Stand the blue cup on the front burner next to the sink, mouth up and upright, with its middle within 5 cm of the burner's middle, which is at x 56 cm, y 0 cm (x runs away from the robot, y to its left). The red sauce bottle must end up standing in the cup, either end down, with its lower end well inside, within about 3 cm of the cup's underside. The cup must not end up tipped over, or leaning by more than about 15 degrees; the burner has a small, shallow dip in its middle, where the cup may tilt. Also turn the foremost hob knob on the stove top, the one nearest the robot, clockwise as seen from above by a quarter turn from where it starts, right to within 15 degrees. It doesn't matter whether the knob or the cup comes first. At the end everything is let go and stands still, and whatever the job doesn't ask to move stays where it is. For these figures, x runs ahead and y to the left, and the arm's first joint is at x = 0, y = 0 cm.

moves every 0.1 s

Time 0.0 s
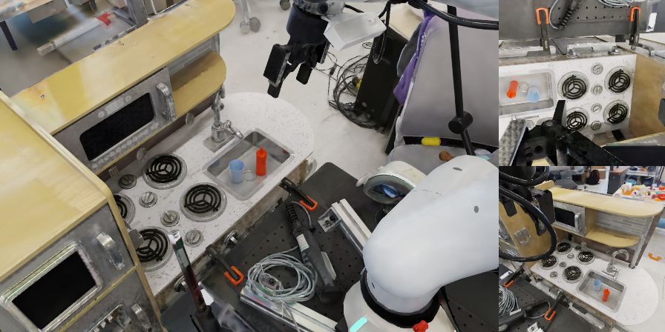C551 R521645409478596484435473429088e595558317

R496507499501496500460
R492514499501492500460
R485526498502486500460
R479536499503480500460
R482532500503483500466
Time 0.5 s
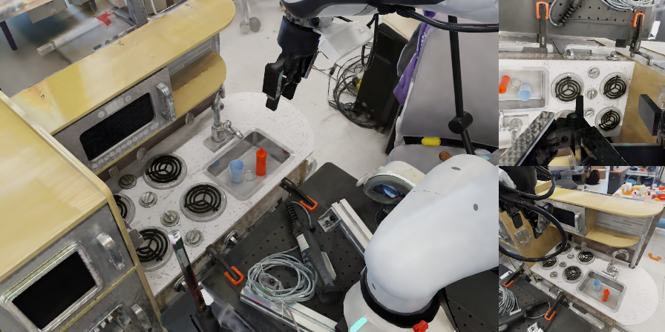C551 R517652407481597483445475420052e593557320

R481534501503482500476
R480536502503480501486
R483530502503482501495
R481533501503481501500
R479536501503479501500
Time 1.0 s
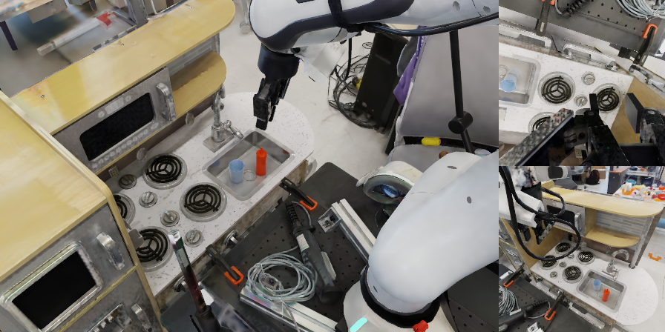C551 R511664406485597483465479409032e587555327

R481531501503482502500
R479534501502481502500
R478536501503480502500
R481531501502483501500
R480534501502482501500
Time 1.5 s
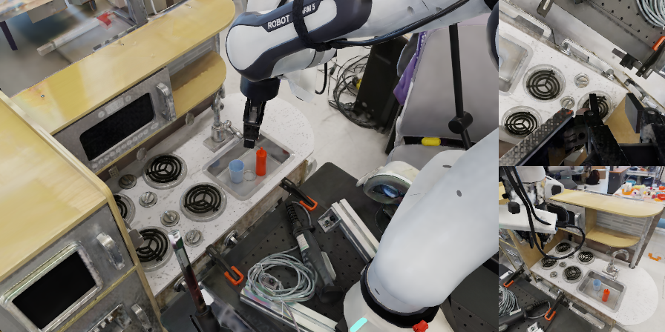C551 R504676405489598483488482402032e578554335

R478537501503480501500
R480531502502482502500
R479535502503481501500
R477537503503480501500
R480531504503483501500
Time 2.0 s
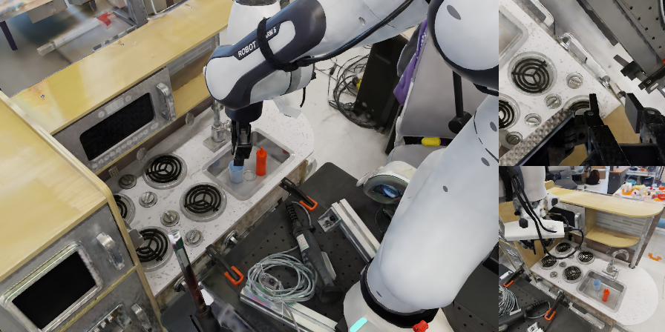C551 R497688403492598485511486402032e567554342

R478534504503481501500
R475536505503479501500
R477530506503482501500
R475534505503481500500
R473537504503479500500
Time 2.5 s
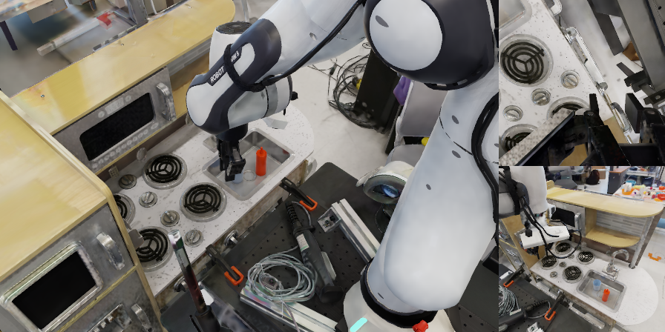C551 R491700403495599486534489407032e554556347

R476532504503482501500
R474536504503481501500
R473538504504480501500
R476532504503483501500
R474535504503481501500
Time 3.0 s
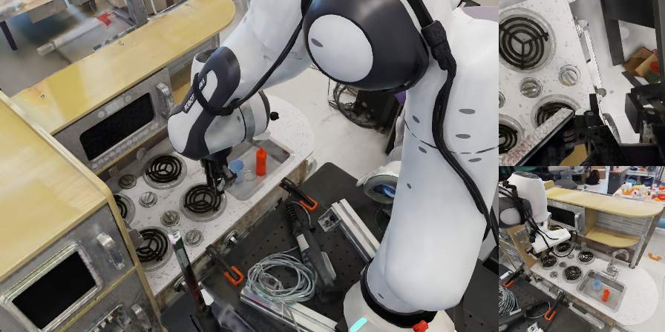C551 R484712402498599489555492417032e540562352

R472538504503479501500
R475533504503482501500
R474536504503482501500
R473539504503480501500
R476533505503483502500
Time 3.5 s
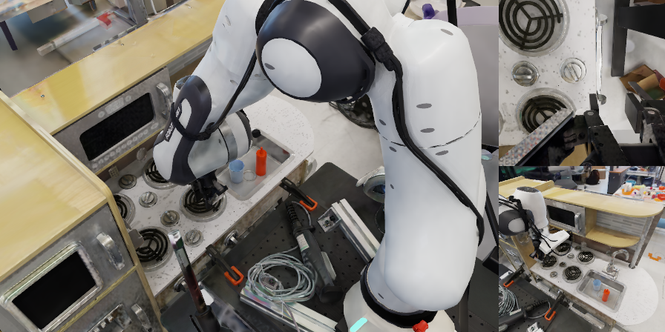C551 R477725400501600493574495432032e528569356

R476537505503481502500
R475540505503479502500
R479533506502483501500
R481535506503483501500
R484533507503483501500
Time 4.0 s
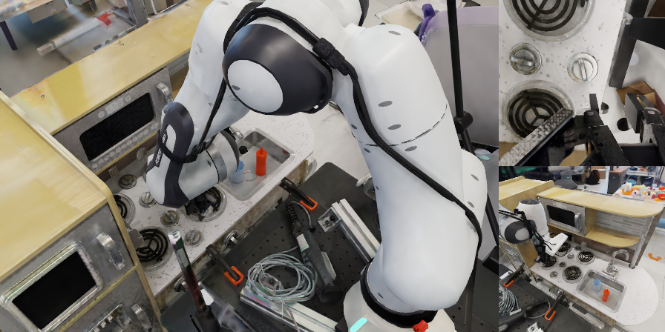C551 R471737400501600496586497450032e519578360

R485532506503483501500
R488525506502487501500
R490522506501489502500
R491519506501490502500
R492516507501491502500
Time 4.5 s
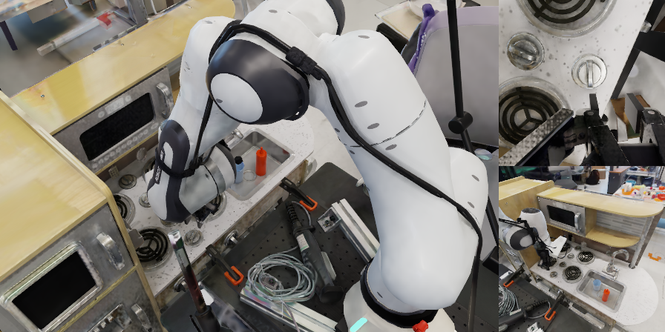C551 R469746400502600499593498463032e514584363

R493514506501492502500
R493510505501494502500
R493509504501496501500
R493509504500497501500
R493507504
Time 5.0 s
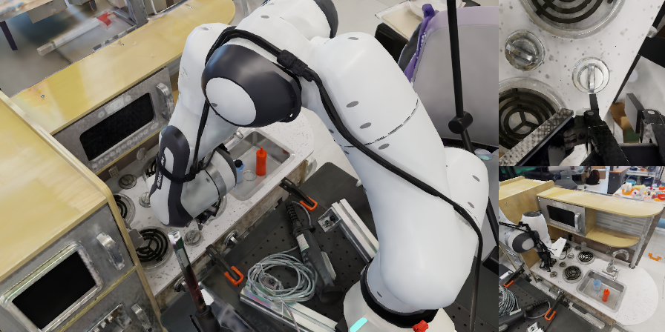C551 R469749400502600499594498467032e512587364

R493507504
R494507504
R494506504
R494506504
R494505504
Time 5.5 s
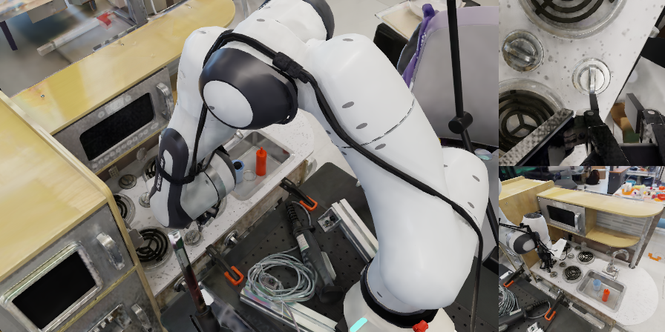C551 R469751400502600499595498467032e511589365

R494503504
R494502504
R494502504
R495502504
R497502503
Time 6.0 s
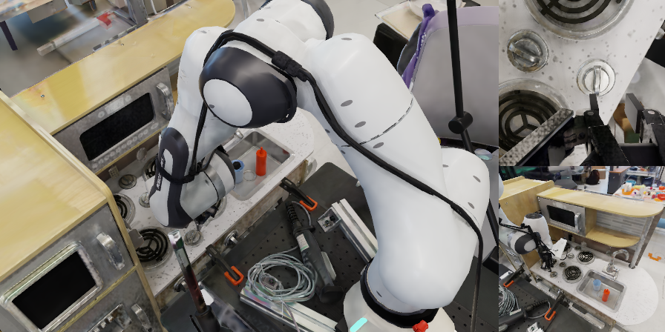C551 R468751401501600499595499469032e511589366

R498501501
hold
hold
hold
hold
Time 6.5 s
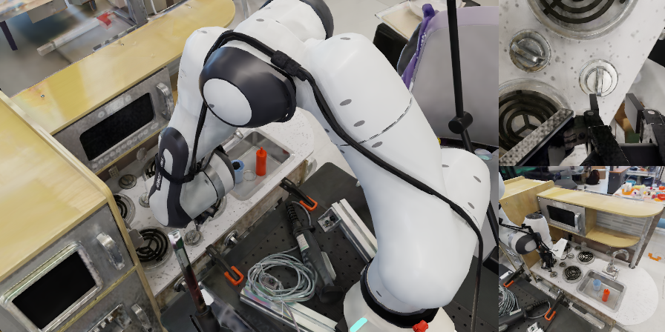C551 R467752401501600499595499469032e511590367

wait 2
R498507501501502500500
R495515503501504500500
R494522503501504500500
R494526502500504500500
R494525501500504500500
R495522500500504500500
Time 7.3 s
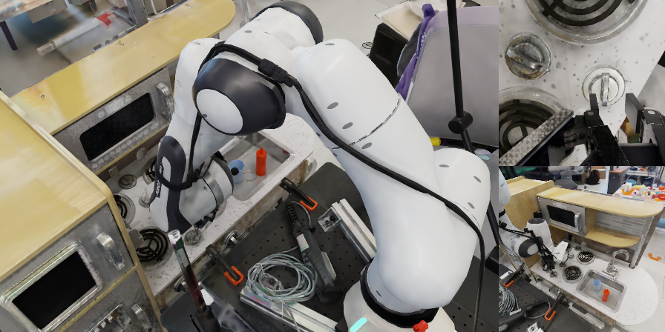C551 R466758402501600500595499468032e508595368

R496517500500504500500
R496513500500503501500
R497511500500503501500
R497510500500503501500
R499509500499503500500
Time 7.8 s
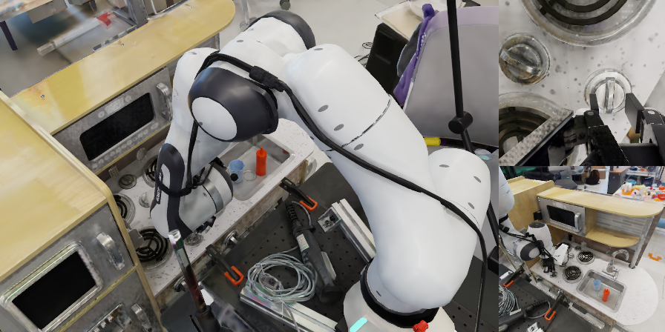C551 R466763402501600500595500468032e506600369

R499508500499503500500
R500506499500503500500
R500504499500503500500
R500503499500503500500
R499501499500503500500
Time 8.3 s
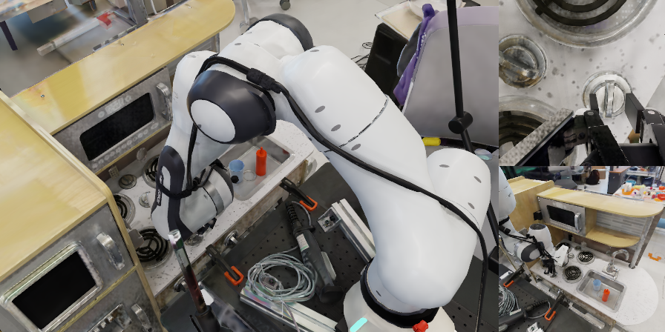C551 R466765402501600500595499468032e506601370

R498501499500503501500
R498501499500503501500
R499501499500503500500
hold
R500500500499502500468
R500500500500501500468
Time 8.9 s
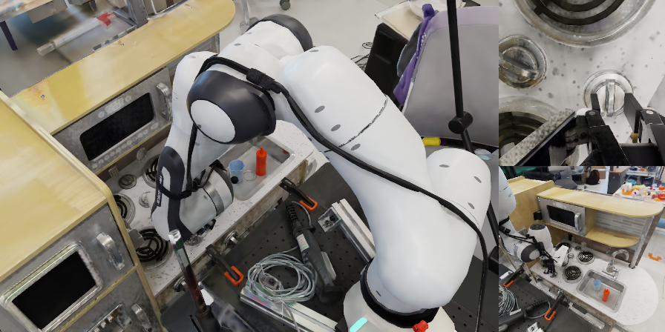C551 R466765401501600500594500466025e506601370

R500500500500501500470
R500500500500500500481
R500500500500500500490
R500500500500500500492
R500500500500500500492
R500500500500500500492
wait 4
R500500500500515500492
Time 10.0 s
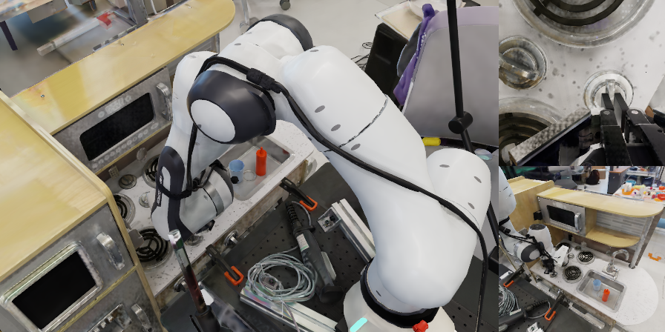C551 R466765401500600500593500464009e506601370

R500500500500531500492
R500500500500549500492
R500500500500561500492
R500500500500568499492
R500500500501572498492
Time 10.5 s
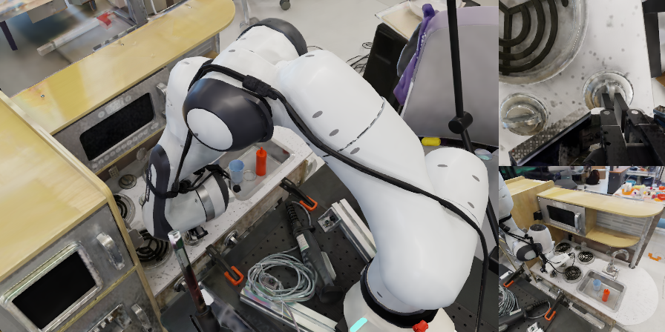C551 R466765401499600499548500412009e504602367

R500500500500569498492
R500500499500566498492
R500500499500556498492
R500500499500547498492
R500500499500529499492
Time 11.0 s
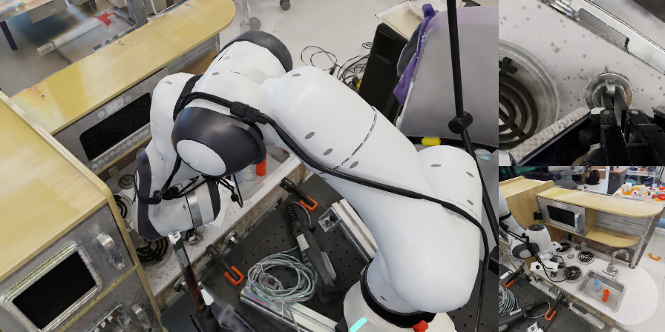C551 R466765401499600500477500403009e500603359

R500500500500500500492
R500500500500500500492
R500500500500497500492
hold
hold
Re506498513
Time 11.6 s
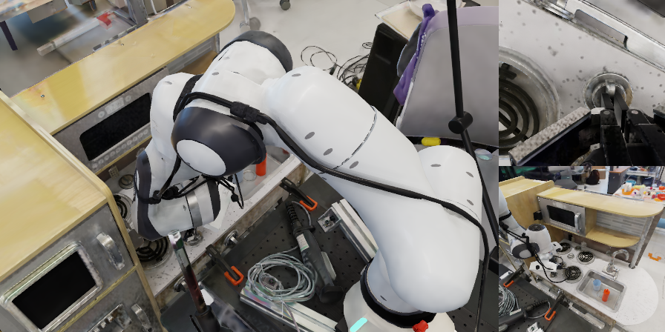C551 R466765401499600500474500403009e500603360

hold
hold
hold
hold
hold
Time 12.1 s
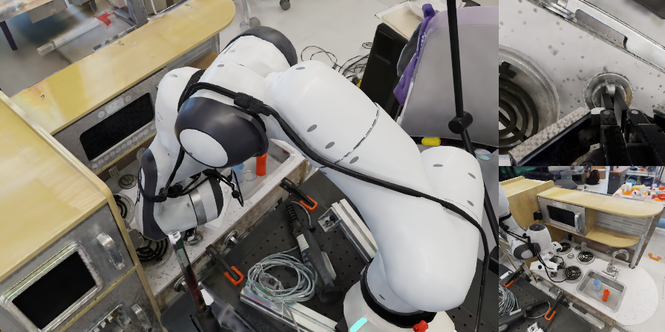C551 R466765401499600499475499403008e501602362

hold
R500498500501498499534
R500495500500497499534
R501485501501499500533
R503475502501502501524
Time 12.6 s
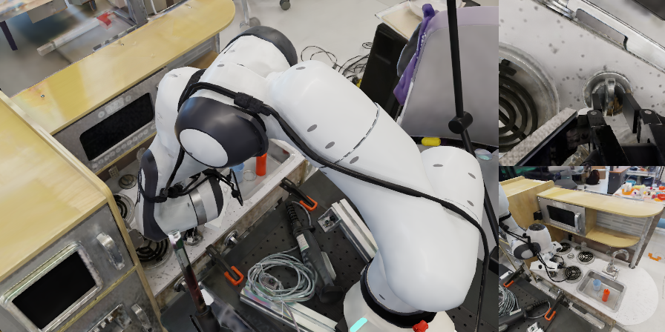C551 R465764402499600500476499403032e502602362

R508472513501505501534
R514471522501508501526
R522477533501510501517
R526483539501511502508
R523488530500508501500
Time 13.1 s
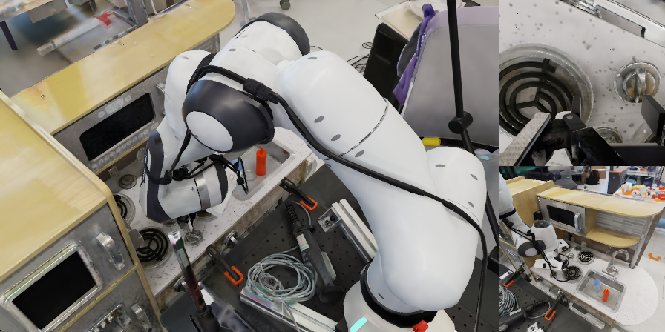C551 R469759412497600502466501406062e505599366

R521491531501508502500
R518492533501508502500
R516492538501508503500
R516493542501509503500
R517495545502509503500
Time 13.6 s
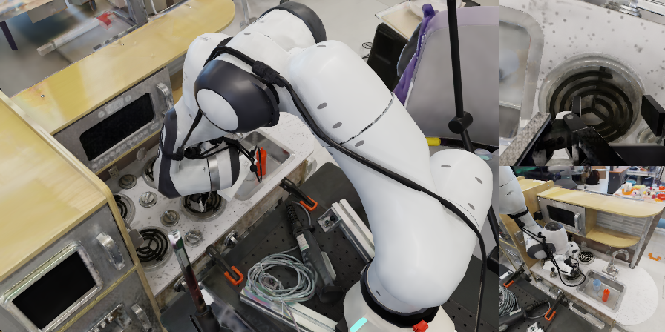C551 R476758426495600504454501411062e510599374

R518498545502509503500
R518500545501508503500
R518502545501508503500
R517502546501508503500
R512502533500505502500
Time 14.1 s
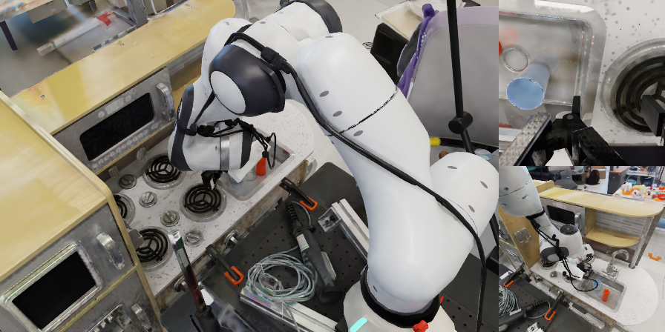C551 R483757444492599508442502418062e515601382

R511502532500505502500
R511502534500506502500
R514502540500507502500
R512502531500505501500
R512505532500506502500
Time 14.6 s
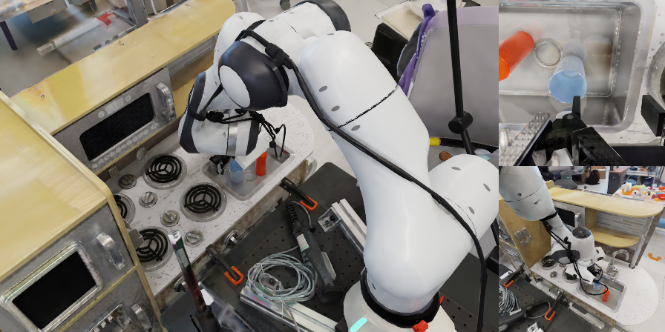C551 R488758456490599510435501424062e518605387

R511507530500507502500
R510508529500507502500
R507507521499505501500
R504511514499504501500
R501513509499504501500
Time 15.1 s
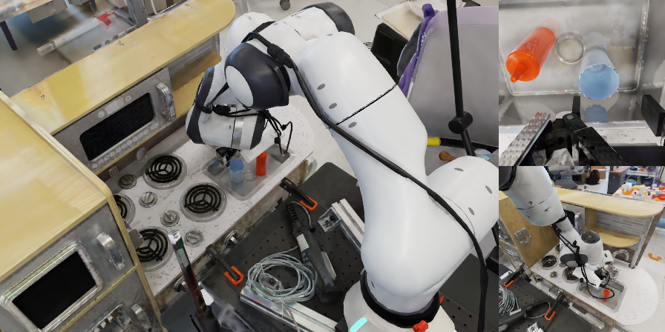C551 R492761465489599512430501429062e520609391

R500515506500504501500
R499514506500504501500
R499512506500504501500
R498510505500503501500
R498509505
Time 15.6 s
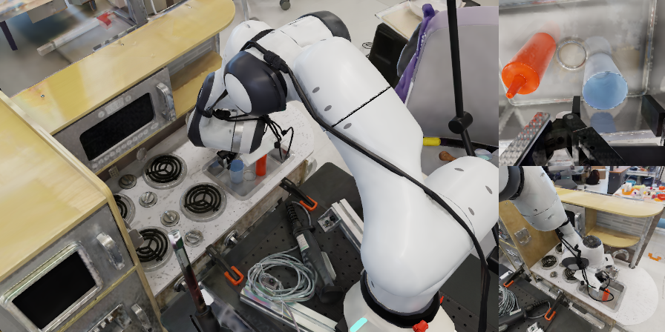C551 R493765465489599512427500432062e520613393

R498508504
R498507503
R498505503
R498504503
R498502503
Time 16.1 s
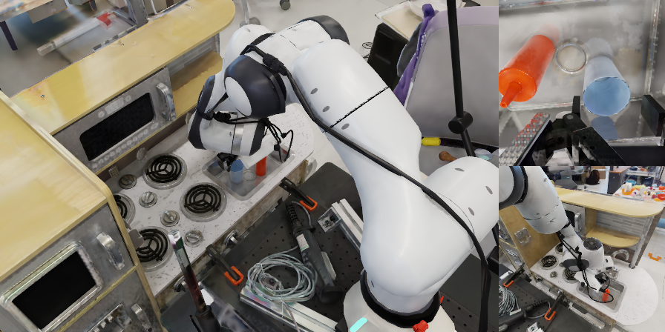C551 R493768465489599511427499432062e520616393

R498500503
R498499503
R498499503
R499499503
hold
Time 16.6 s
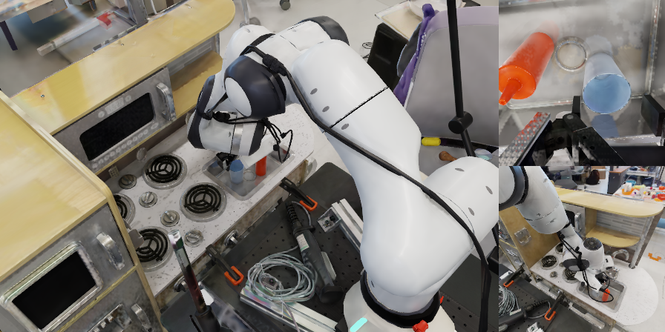C551 R492768466488599512426500432062e520616394

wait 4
R500505499
R501508499
R501508499
R502509499
R501509500
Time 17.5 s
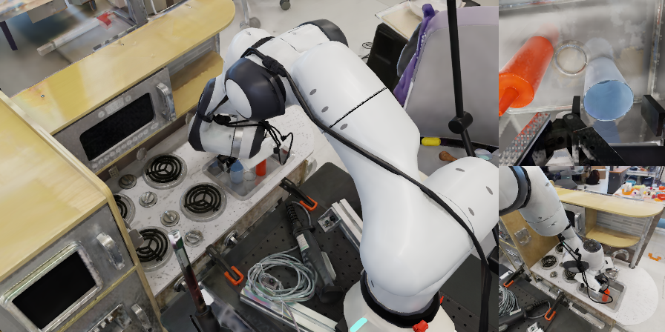C551 R493770466489599512426500433062e520618394

R500509500
R500508501
R500507501
R500507501
R500505501
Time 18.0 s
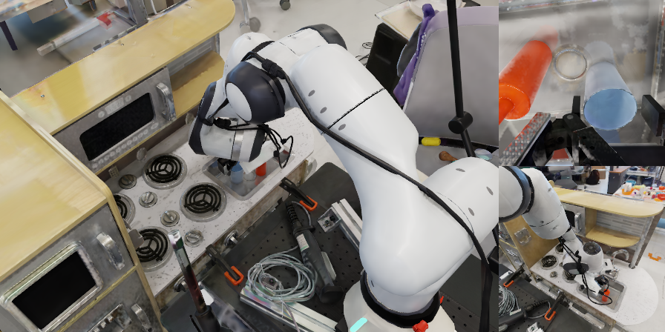C551 R493773466489599512426499433062e520620395

R500503501
hold
hold
hold
R500499500501499500460
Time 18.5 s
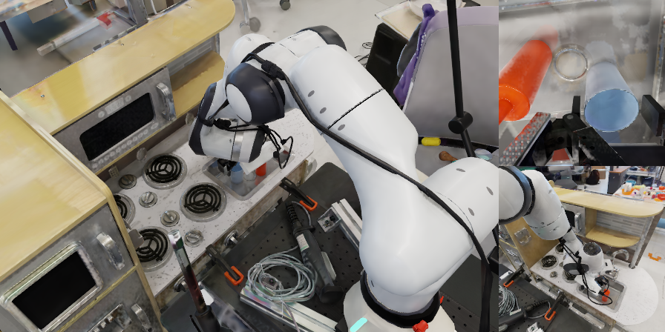C551 R493774466488599512426500433061e520621395

R500499500500499500460
R500500499500499500460
R501500499500499500460
R501500499500500500460
R501500499500500500460
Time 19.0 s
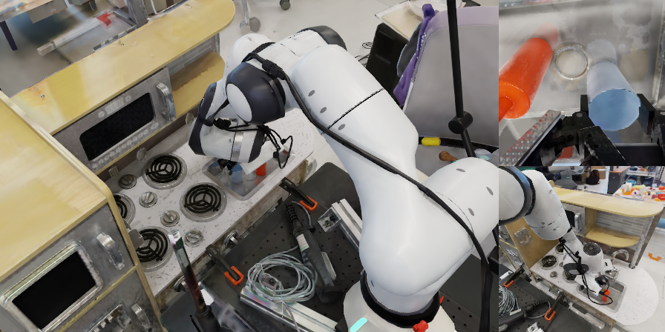C551 R492774466488598513426500432049e520621395

R501500499500500500460
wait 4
R501489499
R501479499
R501460498
R501443498
R502428496
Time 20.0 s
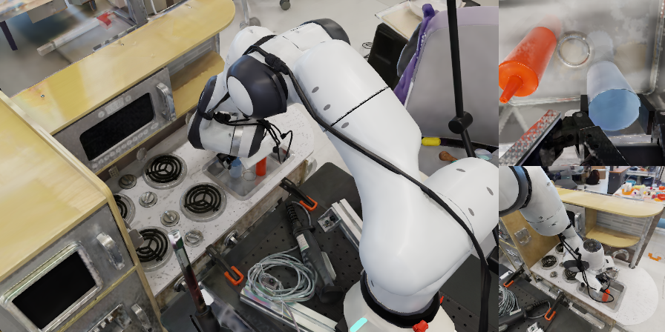C551 R492766468487598515426501432049e521616394

R503421492
R499430477497500499490
R496441464496501498490
R492462450496502498490
R490478444496502498490
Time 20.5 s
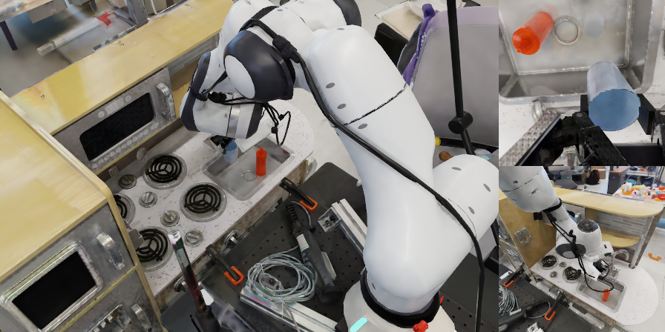C551 R488747463487598515428500431049e520599386

R490488445497502498490
R490491448498503498490
R488491450499503499490
R486491450499503500490
R489489461499503500490
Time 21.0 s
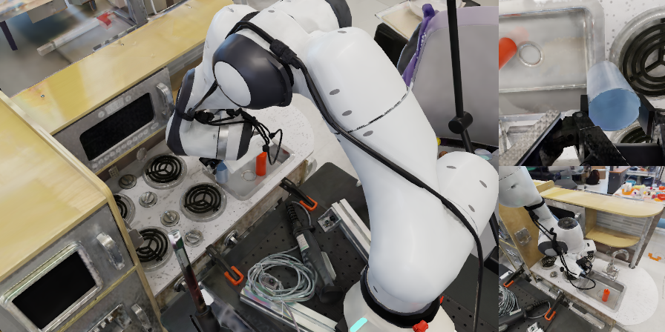C551 R482748445488598513428500430049e516594378

R490489463499503500490
R491489466499503500490
R491490467500503500490
R493490474500503500490
R495495480500503500490
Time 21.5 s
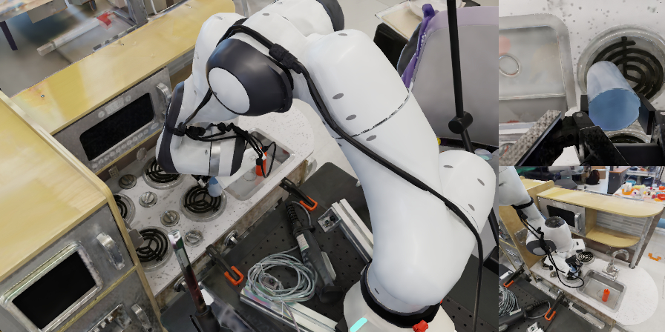C551 R478748434488599513429501430049e514593374

R497499485499504501490
R499502488499504501490
R499504491499503500490
R500504494
R500505497
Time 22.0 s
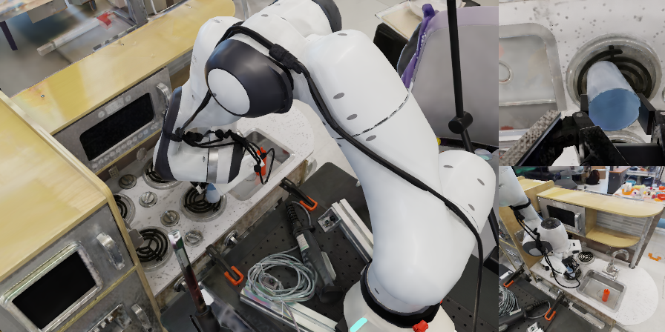C551 R477749430488599512428500431049e513593374

R500507498
R500505499501503500490
R499505500501503501490
R499505501500503501490
R499505501
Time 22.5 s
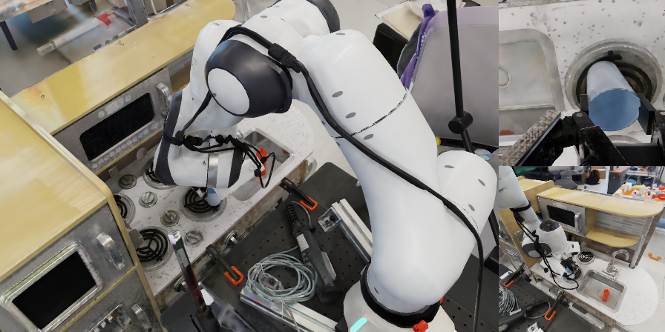C551 R478751429489599512427500431049e513594375

R499504503
R497503503
R496502503
R496501503
R496501503
R497501503
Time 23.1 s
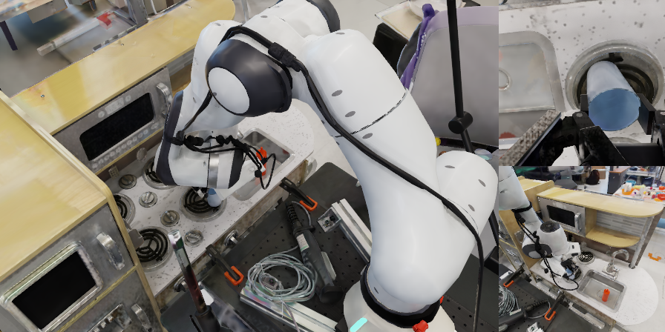C551 R478752430488599512427500432049e513595375

R497501503
R498501502
hold
hold
hold
